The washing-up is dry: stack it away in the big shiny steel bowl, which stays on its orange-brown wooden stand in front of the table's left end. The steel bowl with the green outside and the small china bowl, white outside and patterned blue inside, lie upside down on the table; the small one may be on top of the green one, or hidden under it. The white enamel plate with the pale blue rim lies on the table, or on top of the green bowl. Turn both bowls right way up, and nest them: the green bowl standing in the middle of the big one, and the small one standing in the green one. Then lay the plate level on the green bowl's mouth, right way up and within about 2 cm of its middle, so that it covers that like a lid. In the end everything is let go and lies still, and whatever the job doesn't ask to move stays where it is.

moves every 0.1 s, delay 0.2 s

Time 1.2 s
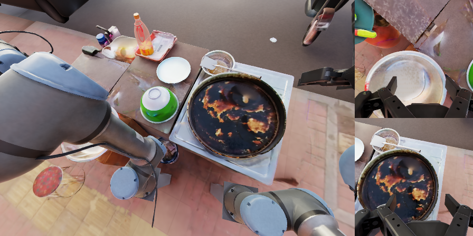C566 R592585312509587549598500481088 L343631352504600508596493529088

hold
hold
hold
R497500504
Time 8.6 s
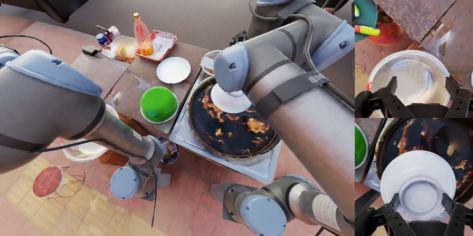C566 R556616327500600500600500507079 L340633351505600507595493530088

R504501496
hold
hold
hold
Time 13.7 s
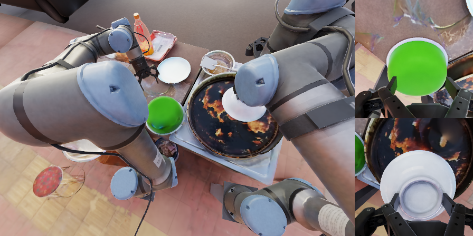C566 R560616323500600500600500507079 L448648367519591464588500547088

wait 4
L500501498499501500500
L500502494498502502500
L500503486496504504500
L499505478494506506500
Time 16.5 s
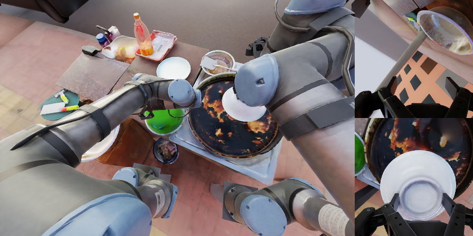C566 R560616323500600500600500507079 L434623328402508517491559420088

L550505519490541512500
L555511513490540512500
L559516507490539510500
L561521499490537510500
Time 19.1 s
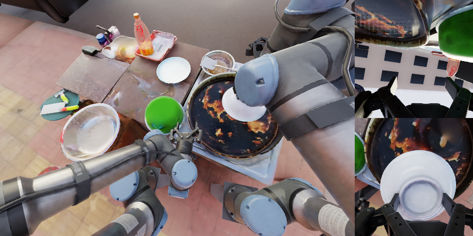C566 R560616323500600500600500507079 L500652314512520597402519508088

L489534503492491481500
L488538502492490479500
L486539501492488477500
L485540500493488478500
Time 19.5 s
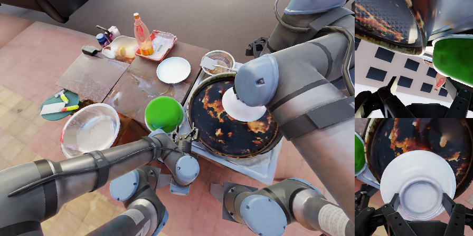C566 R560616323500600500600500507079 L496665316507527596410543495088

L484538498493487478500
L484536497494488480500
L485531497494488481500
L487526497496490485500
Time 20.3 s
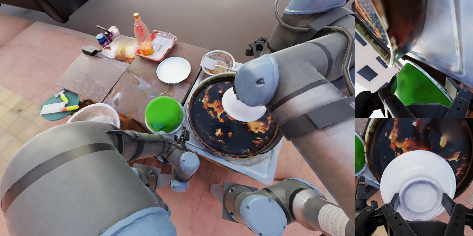C566 R560616323500600500600500507079 L487686314497538592441574467088

hold
hold
hold
L500502506
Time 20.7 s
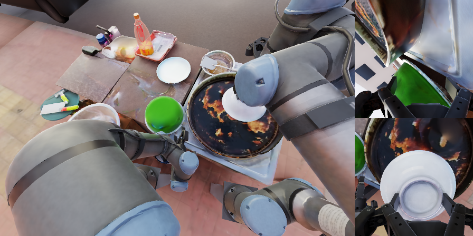C566 R560616323500600500600500507079 L486687314497539592442574466088

L500503512
L500504516
L500504516
L500505516
L500505516
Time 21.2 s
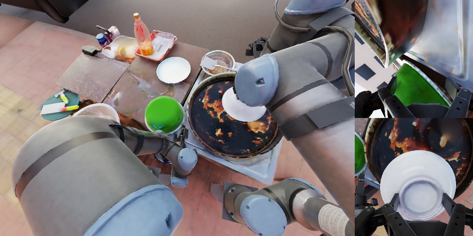C566 R560616323500600500600500507079 L486688319497539592442574467088

L500505516
L500504514
L499497511501499499500
L498490508
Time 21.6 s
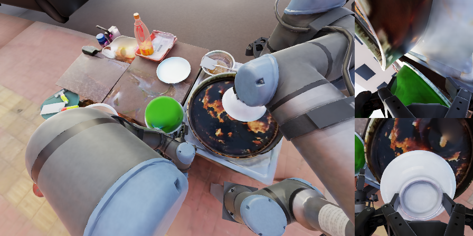C566 R560616323500600500600500507079 L486689324497539592442574467088

L497485507502498498500
L497484507502497498500
L497484507502497498500
L497484508502497498500
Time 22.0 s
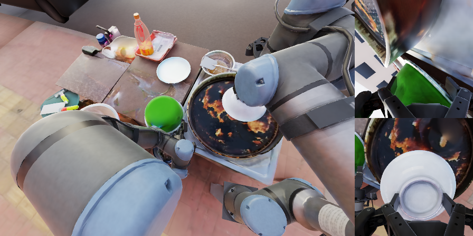C566 R560616323500600500600500507079 L485686327496538593444576467088

L498487507502498499500
L497486505503497498500
L496485504504496497500
L495483503505495496500
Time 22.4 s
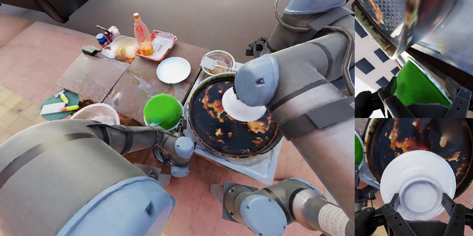C566 R560616323500600500600500507079 L484681329493535593447578466088

L495484503505494496500
L495483503505494496500
L496486503504495496500
L495486503505495497500
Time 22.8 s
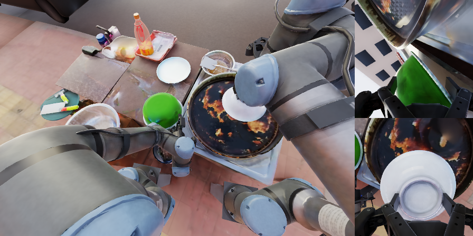C566 R560616323500600500600500507079 L482676330489531594452582468088

L494485503506495496500
L494483503507494496500
L494484503507494495500
L495487502505494496500
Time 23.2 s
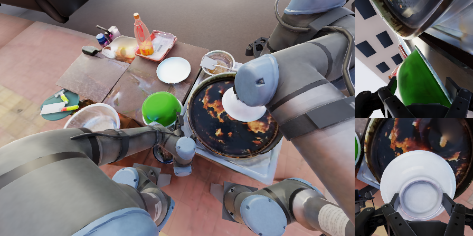C566 R560616323500600500600500507079 L480670331484525595458586470088

L494487502506494496500
L495485502506494496500
L493484503507494496500
L494484503507494496500
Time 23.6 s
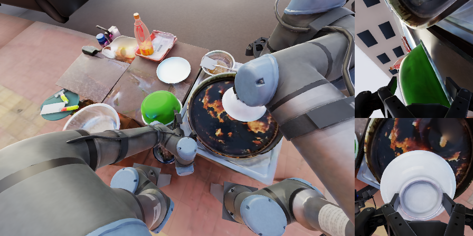C566 R560616323500600500600500507079 L478665332477518595466590474088

L495488502506495497500
L495488502506495497500
L494488502506495497500
L493485502508494496500
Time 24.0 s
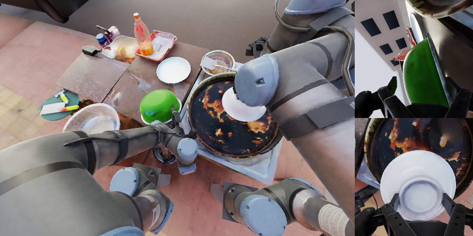C566 R560616323500600500600500507079 L476660333471512595471593479088

L493484502508494496500
L495488502506496497500
L495489502506496497500
L494488502507495497500
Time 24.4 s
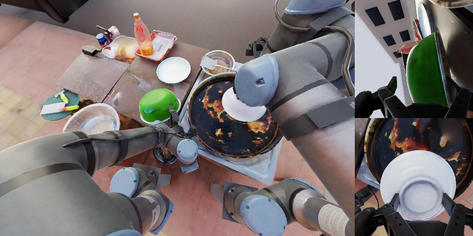C566 R560616323500600500600500507079 L473655334465505593477596486088

L492485502508494497500
L492485502507494497500
L494489501506496498500
L494489502506496498500
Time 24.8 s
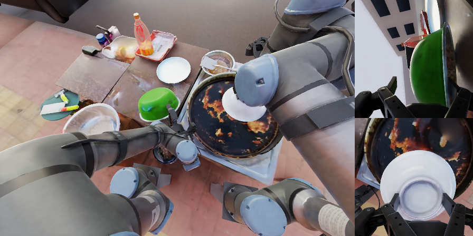C566 R560616323500600500600500507079 L471650335459498591481598493088

L493488503506496498500
L492486504507495497500
L492485503508495497500
L492486503508495498500
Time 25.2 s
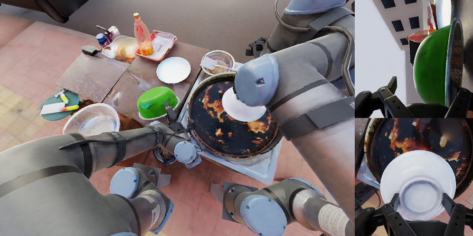C566 R560616323500600500600500507079 L468645336454492588484599500088

L492487504506496498500
L492488505505497499500
L492487506505497499500
L492486506505497499500
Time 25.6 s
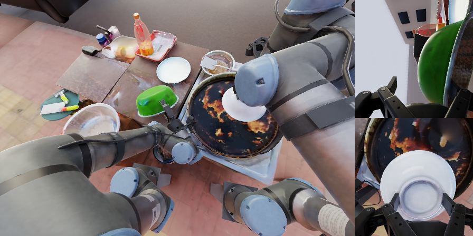C566 R560616323500600500600500507079 L466641337449486585487599508088

L493486506505497498500
L493486506505497498500
L493486507505497499500
L495491504503498500500
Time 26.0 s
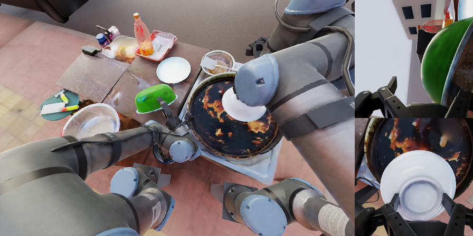C566 R560616323500600500600500507079 L463636339445482582488598514088

L499496502
hold
hold
hold
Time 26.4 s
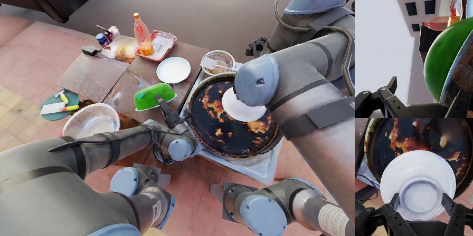C566 R560616323500600500600500507079 L462633340444480580488598516088

hold
L497500505500500500460
L493499510500500499460
L490499514501500499460
L490498514501500500460
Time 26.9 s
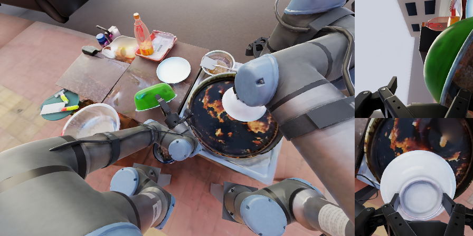C566 R560616323500600500600500507079 L461634341444480580488598516079

L490499514501500500460
L490499513500500500460
L493500510500501500465
L493497510500501500481
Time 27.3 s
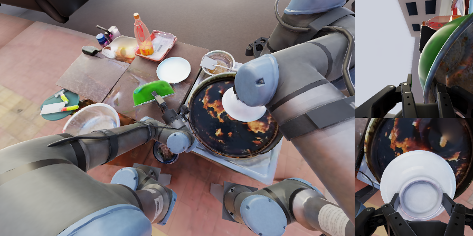C566 R560616323500600500600500507079 L457633346444479580488598517028

L493495511500500500488
L491492513500499499488
L492492513501500500487
L491492513
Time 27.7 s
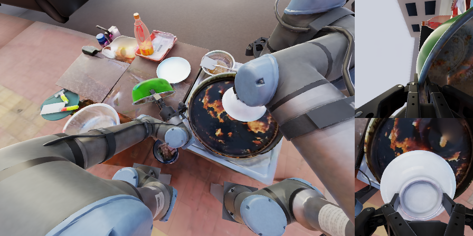C566 R560616323500600500600500507079 L454632351444480580488598516013

L491492512
L493494509
L495491508
L495489507
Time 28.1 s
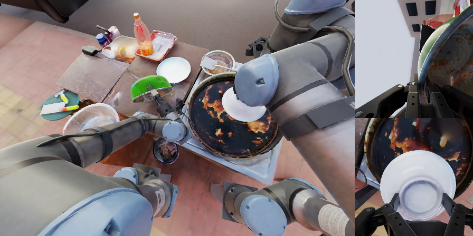C566 R560616323500600500600500507079 L452630355444479580488598517013

L494485508
L494485508
L495485509
L495485509
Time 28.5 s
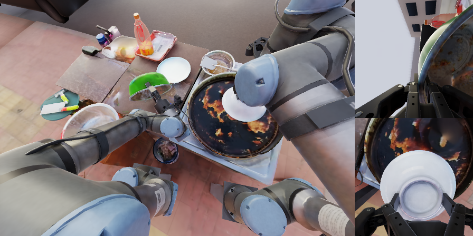C566 R560616323500600500600500507079 L450627357444479581488598517013

L496488506
L496488505
L496487505
L495484507
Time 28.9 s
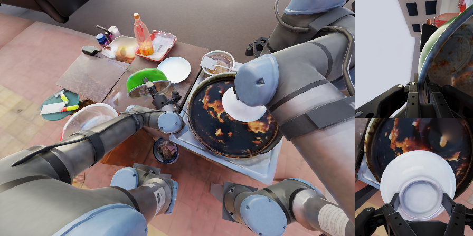C566 R560616323500600500600500507079 L448622360444479581488598517013

L495484508
L495484508
L495484507
L496487505
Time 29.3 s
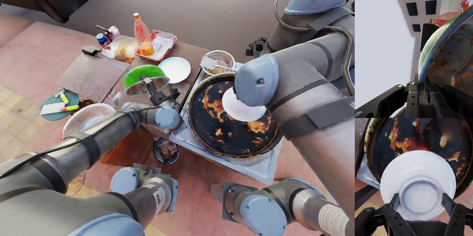C566 R560616323500600500600500507079 L446617363444479581488598517013

L498492503
L499496501
L500498500
L500498500
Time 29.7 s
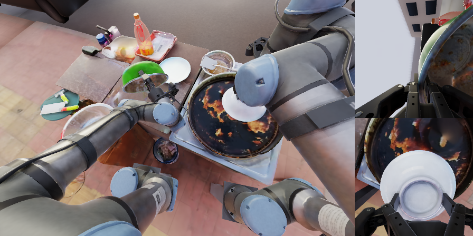C566 R560616323500600500600500507079 L445614364444479580488598517013

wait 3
L498499501
L492499504500499498490
L483500507499499496490
L474501511498498494490
L465503512498498492490
L456504513498497489490
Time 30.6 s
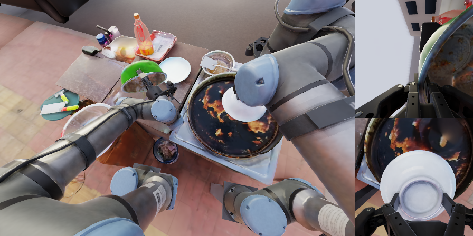C566 R560616323500600500600500507079 L440614366443482580492598516013

L448505510498496486490
L442506508498494484490
L437508503498493482490
L433509497499492479490
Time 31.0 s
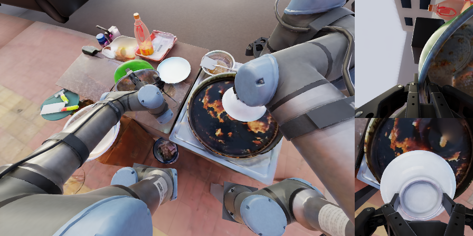C566 R560616323500600500600500507079 L422616370437494577507599513013

L431509489500490476490
L432509481501488474490
L434510474502487473490
L438509467503485472490
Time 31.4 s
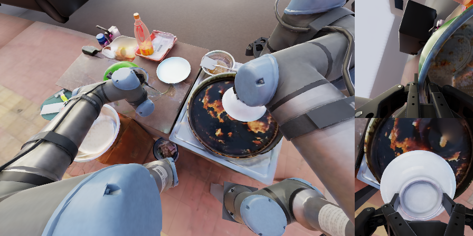C566 R560616323500600500600500507079 L398619367429515569534593515013

L444508462505483471490
L451506457506482471490
L459505455507481472490
L467503456507481474490
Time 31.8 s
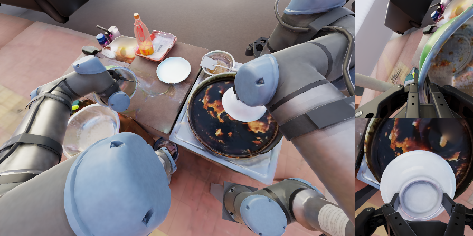C566 R560616323500600500600500507079 L379622356426535557558577527013

L475501458508481476490
L481499461508482478490
L487498466507484481490
L491498473506487485490
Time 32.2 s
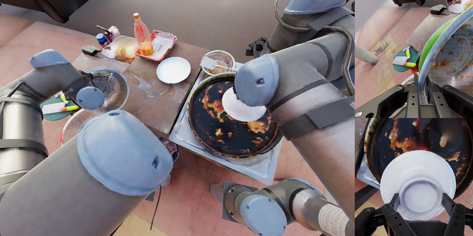C566 R560616323500600500600500507079 L366623338430556543570549551013

L494499480505490489490
L497499487503494494490
L499499494501497497490
hold
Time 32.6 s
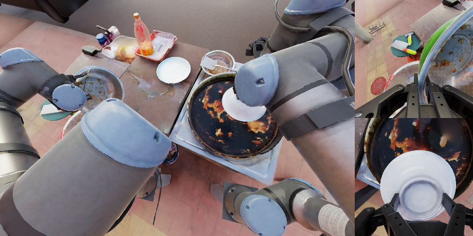C566 R560616323500600500600500507079 L364623330433564538569535563013

hold
hold
hold
L499504497501499498490
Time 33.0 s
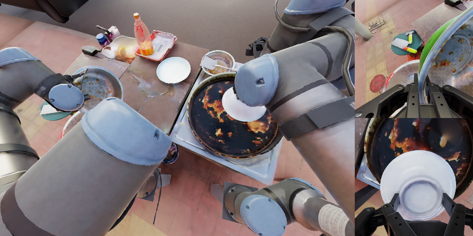C566 R560616323500600500600500507079 L364622330434565537569534564013

L496510490503494494490
L494518480506488488490
L493525470508481482490
L494531461511475476490
L496534456515469472490
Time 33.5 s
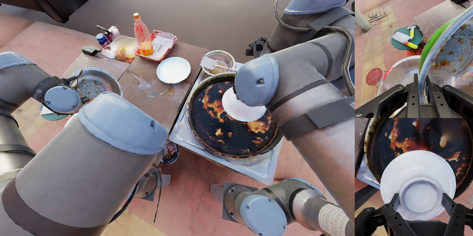C566 R560616323500600500600500507079 L362627323438571533563521575013

L499533455518464470490
L503529457519461470490
L506524460519459469490
L508519464520459470490
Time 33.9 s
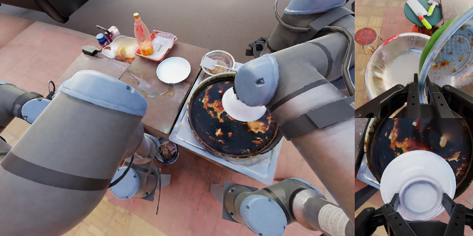C566 R560616323500600500600500507079 L361638309452584526533490594013

L508514470520460472490
L508508477518463476490
L506504483515468480490
L504501488512475485490
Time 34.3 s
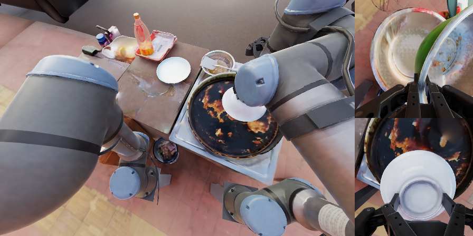C566 R560616323500600500600500507079 L364645295472592529468463587013

L502501493508484491490
L501500498504493496490
hold
hold
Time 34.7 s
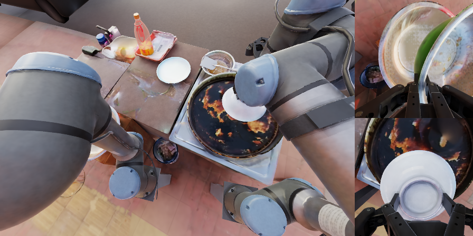C566 R560616323500600500600500507079 L365645292477592533444460572013

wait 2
L498511500501500499490
L493540499503500496490
L491574498505500493490
L497593500507500491490
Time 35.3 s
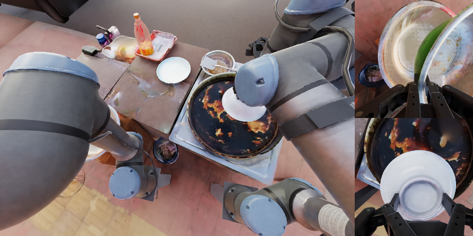C566 R560616323500600500600500507079 L364647292478591534443460572013

L507586502508500492490
L510560503506500494490
L507527501503500497490
L502507501
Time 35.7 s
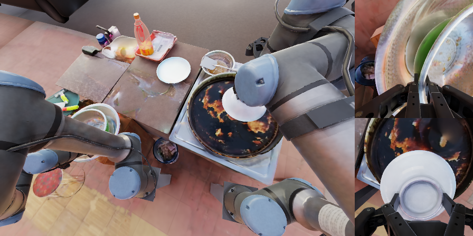C566 R560616323500600500600500507079 L365680292488590543439459568013

hold
hold
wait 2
L501494498500500500514
L501489495500500500509
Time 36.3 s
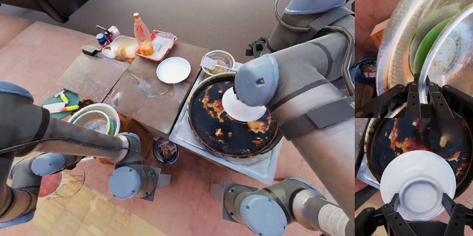C566 R560616323500600500600500507079 L365682293489589543439459568013

L501485493500500500509
L500485492
L500489495
L500489495
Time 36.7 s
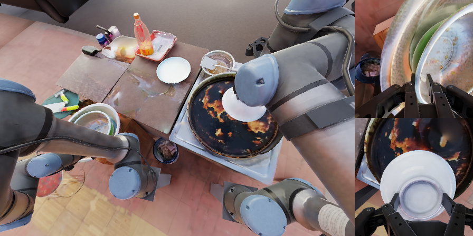C566 R560616323500600500600500507079 L366677291489589544439460568021

L501489494
L501485492
L501485492
L500489495
